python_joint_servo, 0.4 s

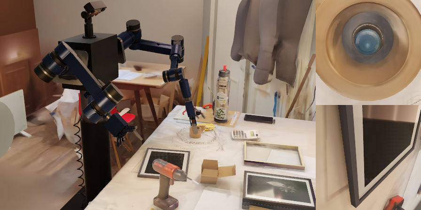R joints -41 73 -125 -3 114 14, 301 -232 71, 78 -10 -62, 63 13 77, 74. L joints 4 79 -74 -75 73 -99, 500 117 38, 24 9 -97, 31 -95 -1, 74. Camera 935 -1677 852, -32 88 -34, 94 34 0
right.servo_j([-0.717, 1.270, -2.189, -0.049, 1.995, 0.242])
right.gripper.move(0.074)
left.servo_j([0.078, 1.375, -1.286, -1.304, 1.277, -1.728])
left.gripper.move(0.074)

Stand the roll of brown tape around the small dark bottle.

right.gripper.move(0.075)
left.servo_j([0.033, 1.353, -1.310, -1.346, 1.298, -1.725])
left.gripper.move(0.075)
